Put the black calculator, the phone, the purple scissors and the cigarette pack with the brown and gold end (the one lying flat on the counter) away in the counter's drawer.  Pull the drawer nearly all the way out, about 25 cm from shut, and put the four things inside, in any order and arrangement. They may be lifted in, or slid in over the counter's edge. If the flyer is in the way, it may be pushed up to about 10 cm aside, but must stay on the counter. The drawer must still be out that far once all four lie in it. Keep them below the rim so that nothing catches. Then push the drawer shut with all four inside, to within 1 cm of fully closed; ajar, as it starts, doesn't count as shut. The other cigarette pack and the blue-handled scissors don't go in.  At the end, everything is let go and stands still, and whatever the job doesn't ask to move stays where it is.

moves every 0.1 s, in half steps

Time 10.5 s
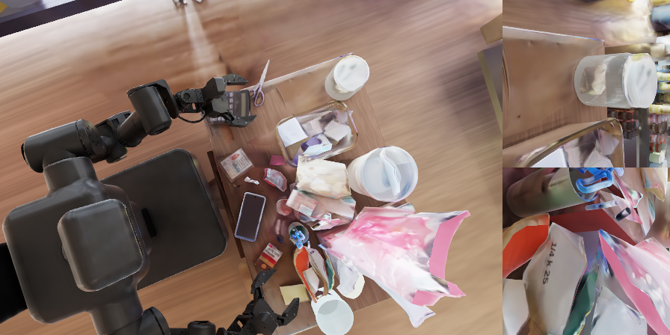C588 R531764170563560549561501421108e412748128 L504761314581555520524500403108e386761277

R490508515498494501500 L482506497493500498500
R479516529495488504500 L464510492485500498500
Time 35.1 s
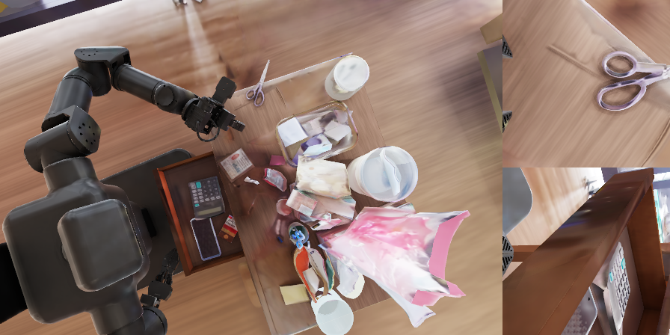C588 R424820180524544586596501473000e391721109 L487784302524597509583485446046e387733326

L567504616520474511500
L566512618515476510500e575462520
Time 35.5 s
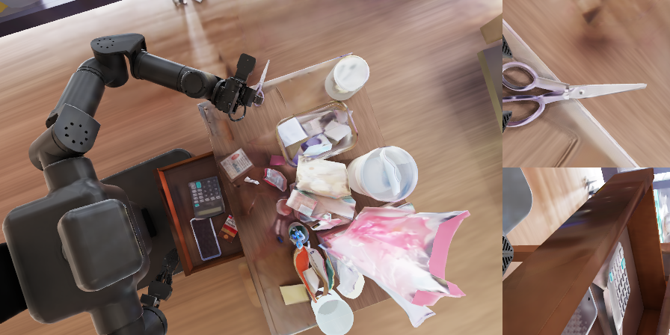C588 R424820180524544586596501473000e391721109 L500786326515596523591495459046e403727329

L565518614512482507500
L549514588507486504500
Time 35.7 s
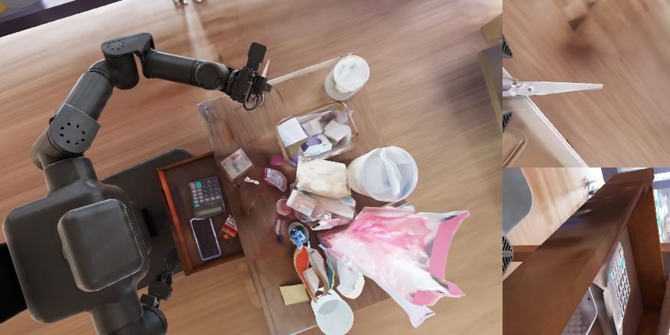C588 R424820180524544586596501473000e391721109 L507788337512595527593498464046e410726328

L530510560505490503500e540476501
L513504530502496501500e521480506
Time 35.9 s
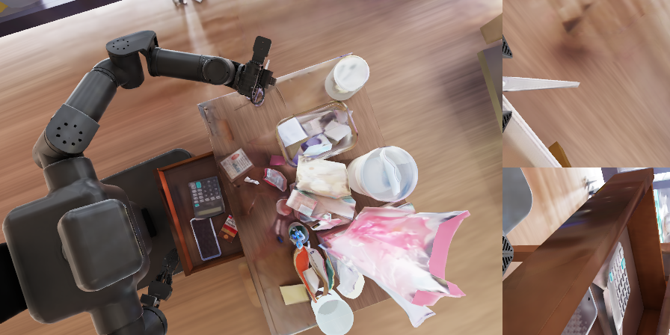C588 R424820180524544586596501473000e391721109 L510789341511595528594499467046e413724328

L501500512
L497500505
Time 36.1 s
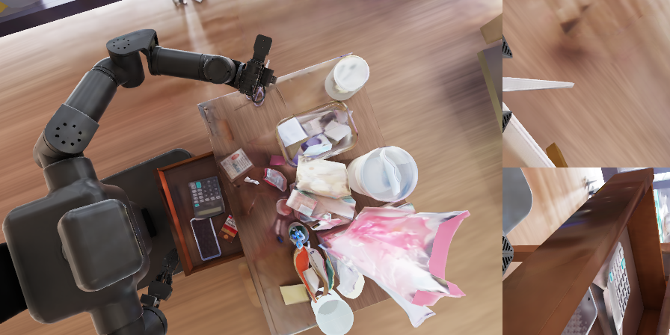C588 R424820180524544586596501473000e391721109 L510788342511595529594499467046e413724328

hold
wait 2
L501514504
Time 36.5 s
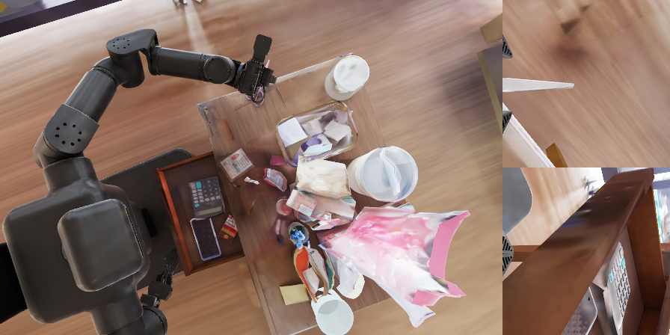C588 R424820180524544586596501473000e391721109 L510789342511595529594499467046e413724328

L502526506
L502530506
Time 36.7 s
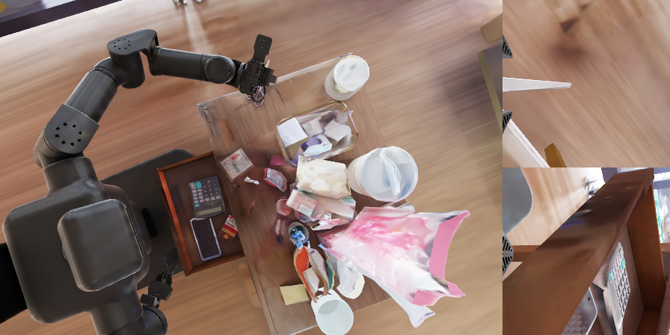C588 R424820180524544586596501473000e391721109 L510791343511595529594499467046e414724327

L501530504
L500520500501500502460e506490505
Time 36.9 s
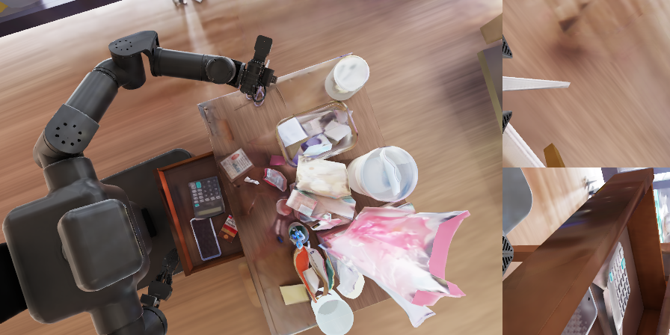C588 R424820180524544586596501473000e391721109 L511794343511595529594499467041e414724327

L498508499501500502460e504486507
L499498504502500501464
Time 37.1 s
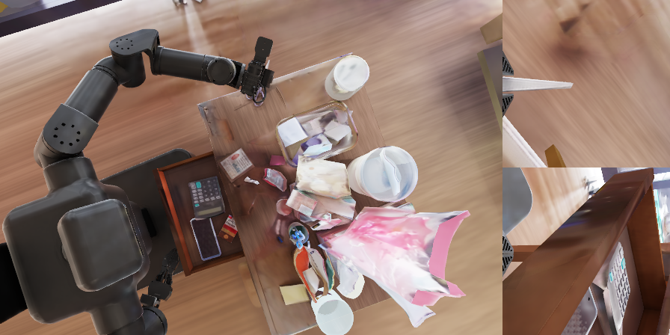C588 R424820180524544586596501473000e391721109 L511794343510595529594500467016e415723328

L498502501500500500483
L500500500500500500486
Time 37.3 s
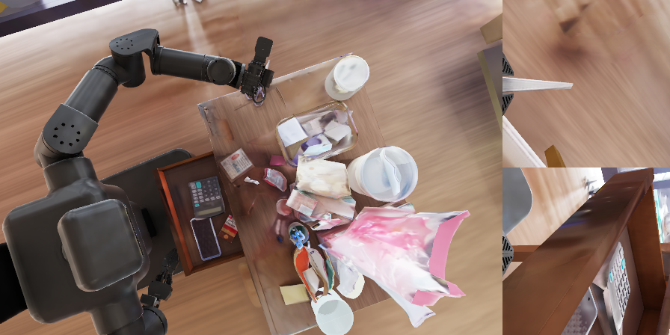C588 R424820180524544586596501473000e391721109 L511794343510595529594500467015e415723328

L498500501500500500486
L491482497500500500486
L486464494
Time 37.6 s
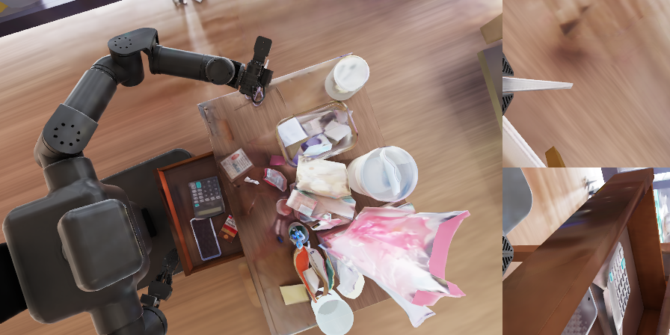C588 R424820180524544586596501473000e391721109 L509792343510595529594500467015e413722329

L476462476499506498490
L464470456499512498490
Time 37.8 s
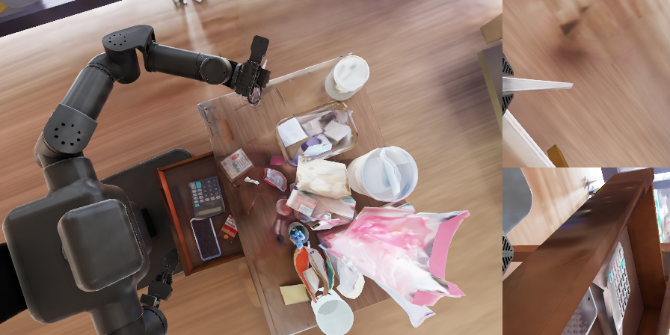C588 R424820180524544586596501473000e391721109 L506788340511595529594500465015e410721331

L446488424498522499490
L435498400495528497490e435480526
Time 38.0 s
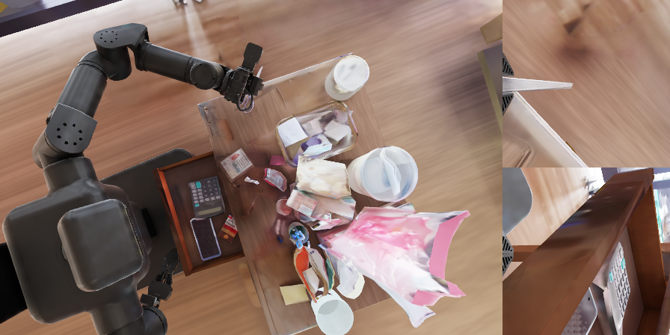C588 R424820180524544586596501473000e391721109 L501787332515595527590498457015e404720333

L429506387495530497490e436478523
L427506386497532497490
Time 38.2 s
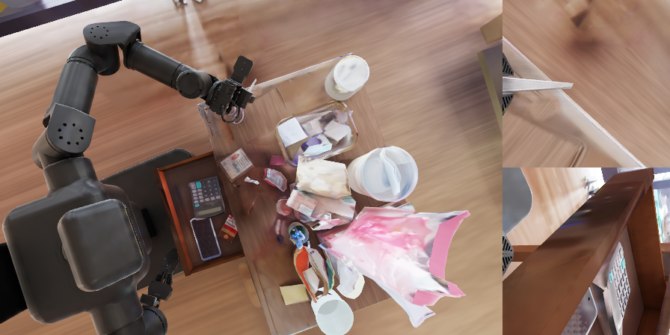C588 R424820180524544586596501473000e391721109 L494787321519595524585497448015e397718335

L426506384497534497490
L426506388495532497490
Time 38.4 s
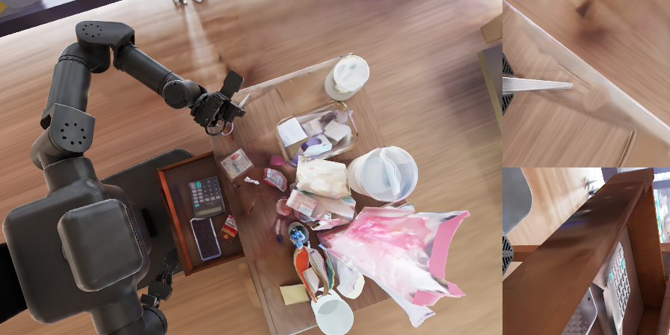C588 R424820180524544586596501473000e391721109 L486787310523595521578495438015e392717336

L426506388495530497490
L426504388496530499490
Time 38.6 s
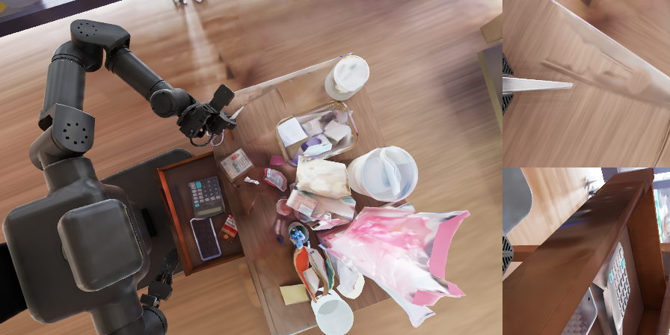C588 R424820180524544586596501473000e391721109 L479788299526595517571493430015e388716336

L424506385496532499490
L425504387495532497490
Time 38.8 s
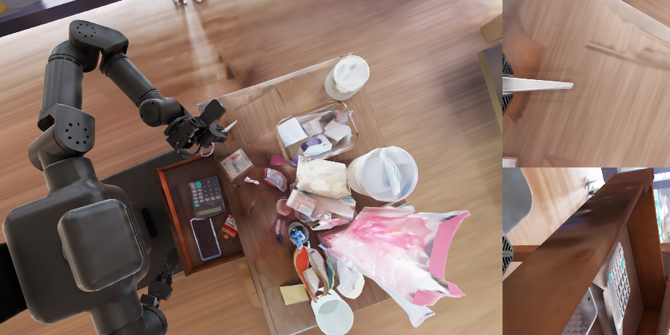C588 R424820180524544586596501473000e391721109 L472788288529595513563492423015e385716336

L421506386493532498490
L421506388495532497490
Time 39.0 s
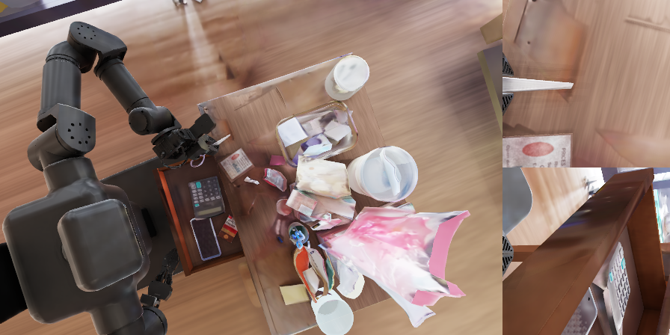C588 R424820180524544586596501473000e391721109 L465788277532594509554490416015e383718335

L421506386496532499490
L420506384494530502490
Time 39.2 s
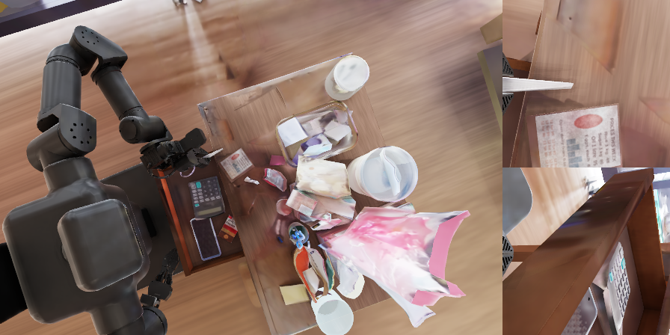C588 R424820180524544586596501473000e391721109 L457789266533594505544489411015e382721334

L431508399494526500490
L439510414496524499490
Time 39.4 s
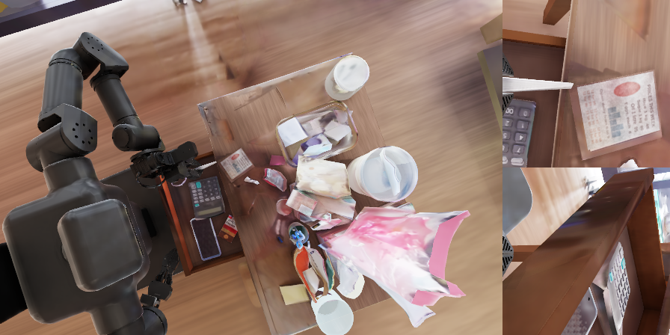C588 R424820180524544586596501473000e391721109 L451790257534594500536487408015e381724332

L459538447496514501490
L478564475497506503490
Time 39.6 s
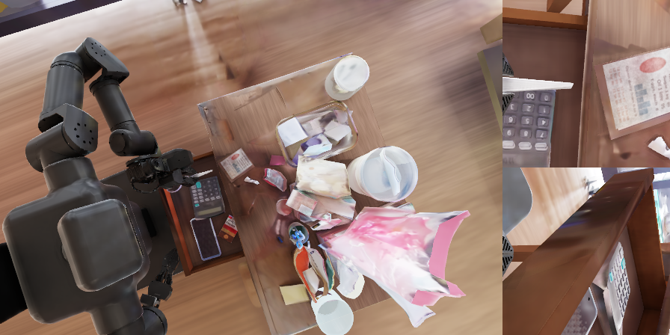C588 R424820180524544586596501473000e391721109 L448794252534594497532486406015e380727330

L488586503
L492592509
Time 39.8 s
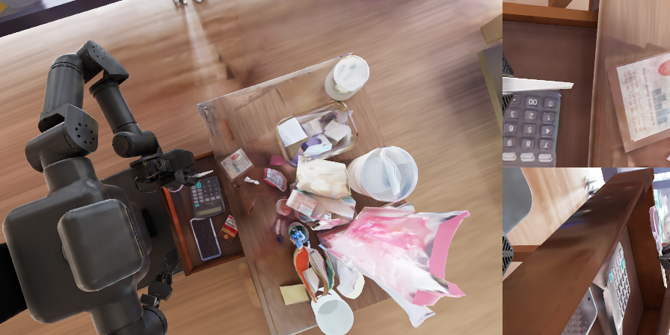C588 R424820180524544586596501473000e391721109 L448803252534594497531486406015e379728329

L491584511
L493574510
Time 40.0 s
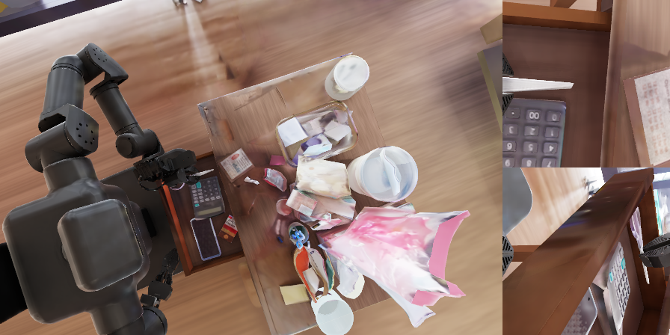C588 R424820180524544586596501473000e391721109 L447811253534594497531486406015e378729328

L493550506
L495532506e486510489
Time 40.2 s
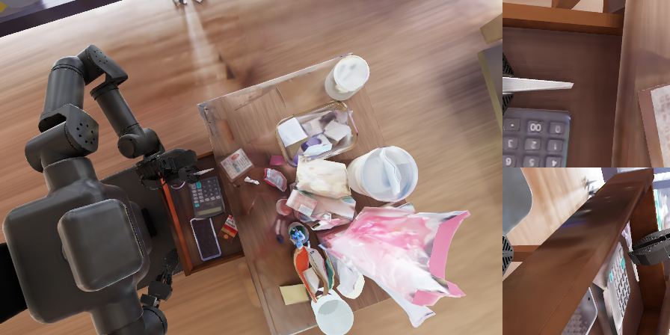C588 R424820180524544586596501473000e391721109 L447815254533594498532486406015e378730327

L499514498500500500514e490508493
L498504501500500500511
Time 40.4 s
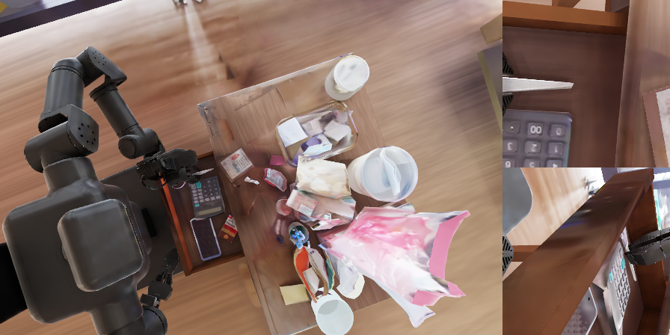C588 R424820180524544586596501473000e391721109 L447817254533594498532486406019e377731326

L499500498500500500509
hold
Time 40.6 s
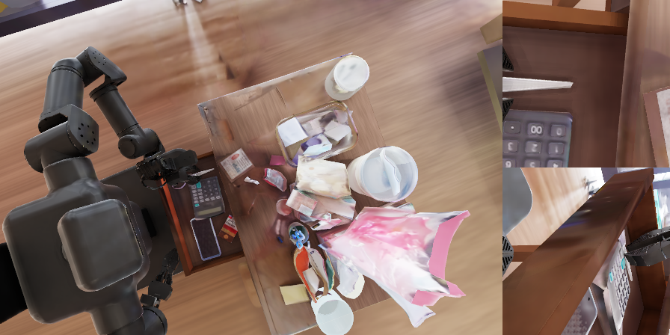C588 R424820180524544586596501473000e391721109 L447817254533594498532486406024e377731326

hold
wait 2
L494484500
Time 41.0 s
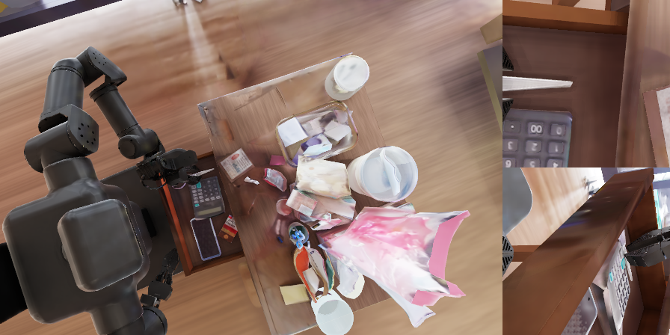C588 R424820180524544586596501473000e391721109 L447816254533594498532486406024e377731327

L489466499
L497432490
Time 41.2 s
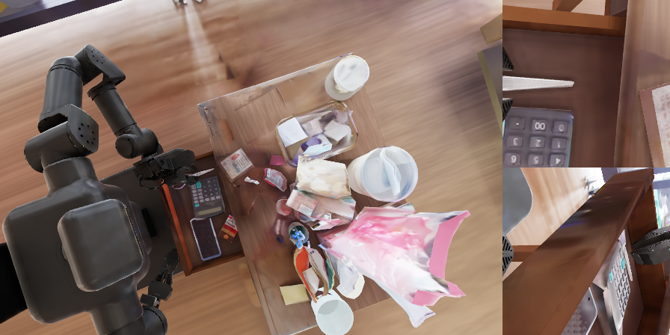C588 R424820180524544586596501473000e391721109 L445812254533594498532487406024e377730327

L508406483
L517408487488502493513
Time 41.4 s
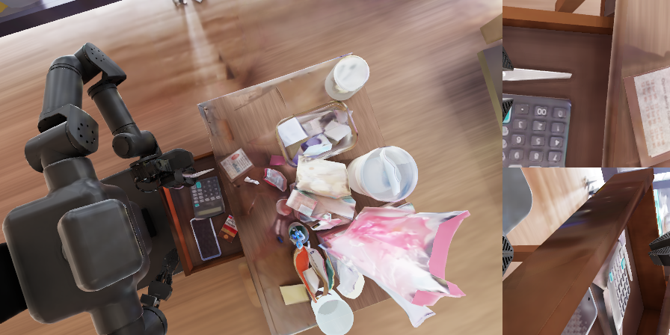C588 R424820180524544586596501473000e391721109 L446802252533594496532485406026e377727329

L513422494478502488513
L505446509475500486526
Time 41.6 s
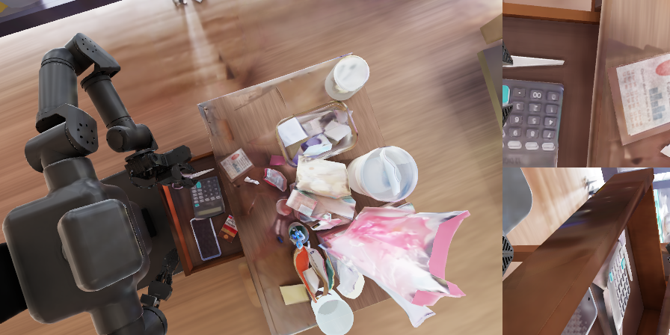C588 R424820180524544586596501473000e391721109 L447795251538592487530475408037e374720333

L500464508471500488520
L495482512481500493519
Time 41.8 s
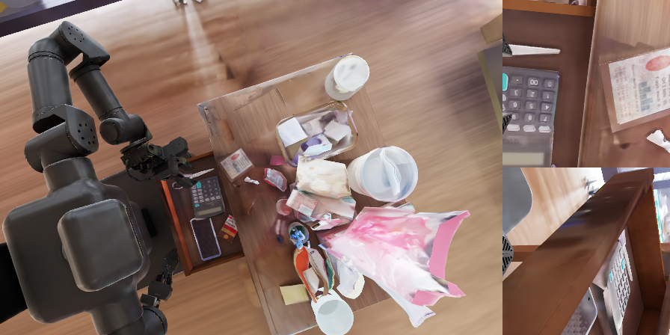C588 R424820180524544586596501473000e391721109 L447792252541588478529465411051e371712336

L497488509488500495511
L499494502493500498506
